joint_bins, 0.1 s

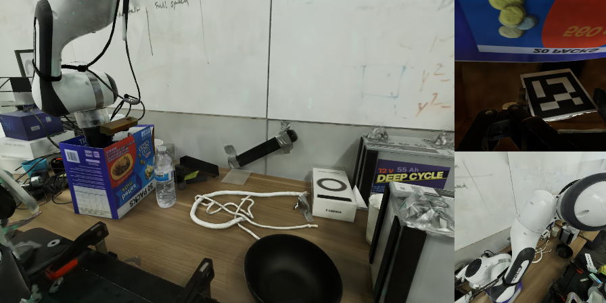R joints 17 44 28 -108 -42 139 -31, 437 404 96, 3 -12 -99, -97 -24 0, 71. Camera 1 -245 416, 84 42 -34, 44 -90 -3

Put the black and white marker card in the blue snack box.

128 128 128 128 128 128 128 253
